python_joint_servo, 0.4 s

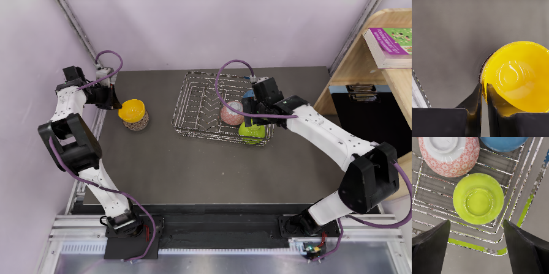R joints 29 90 73 -36 13 15, 359 -143 155, 61 9 -79, 16 -99 1, 70. L joints 23 116 97 -42 33 30, 466 416 121, 59 -35 -73, -33 -93 18, 4. Camera -110 20 854, 49 3 -87, 0 -100 -4
right.servo_j([0.499, 1.574, 1.274, -0.624, 0.233, 0.257])
right.gripper.move(0.070)
left.servo_j([0.399, 2.023, 1.700, -0.735, 0.582, 0.523])
left.gripper.move(0.004)

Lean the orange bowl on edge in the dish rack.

right.servo_j([0.701, 1.275, 1.275, -0.804, 0.258, 0.080])
right.gripper.move(0.067)
left.servo_j([0.257, 1.814, 1.698, -0.945, 0.575, 0.668])
left.gripper.move(0.000)
